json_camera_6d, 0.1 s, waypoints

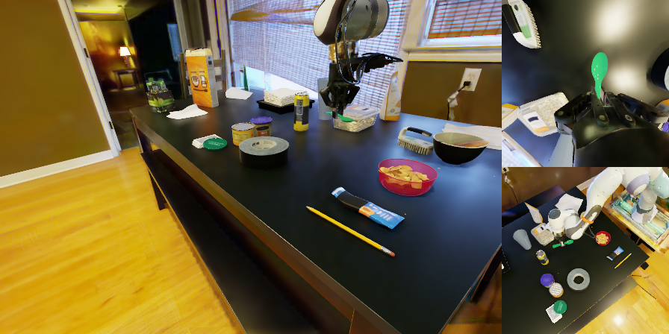R 292 -179 817, 8 88 46, -97 18 -18, 17. Camera 330, -7 -89 -45
{"arm": {"position": [0.292, -0.179, 0.817], "rotation": [0.238, 0.430, -0.871, -0.968, 0.179, -0.176], "gripper": 0.017}}

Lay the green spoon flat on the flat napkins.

{"arm": {"position": [0.389, -0.186, 0.791], "rotation": [0.168, 0.437, -0.884, -0.983, 0.137, -0.119], "gripper": 0.000}}
